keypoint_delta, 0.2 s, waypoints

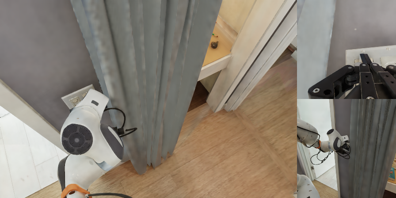R -221 706 361, -18 73 66, -96 2 -28, 0. Camera 1857, 0 88 47, 100 0 0

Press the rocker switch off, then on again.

R491500506497500498505500501
